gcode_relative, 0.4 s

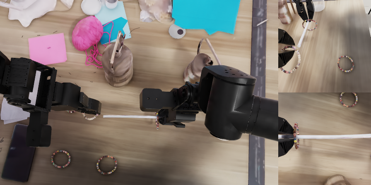R 359 -73 79, -5 30 -95, 99 17 0, 7. L 341 111 151, 5 -54 -84, -2 84 -55, 9. Camera 147 -30 974, 29 4 -96, 13 -99 0

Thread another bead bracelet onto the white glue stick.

T1 G91 G1 X0.0 Y0.0 Z0.0 A0.0 B0.0 C0.0 S0.0
T2 G91 G1 X-10.5 Y-7.2 Z2.3 A-2.0 B-0.1 C0.0 S0.0
